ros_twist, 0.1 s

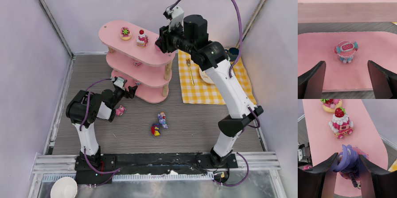R 398 -23 440, 75 61 -27, 63 -78 0, 31. L 421 135 99, 83 -55 2, -55 -83 0, 70. Camera -174 26 955, 50 0 -87, -1 -100 -1

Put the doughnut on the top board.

right_twist: {linear: {x: 0.012, y: 0.009, z: -0.015}, angular: {x: -0.05, y: 0.04, z: -0.02}}
right_gripper: {position: 0.000}
left_twist: {linear: {x: 0.017, y: -0.013, z: -0.022}, angular: {x: 0.03, y: 0.06, z: 0.02}}
left_gripper: {position: 0.071}
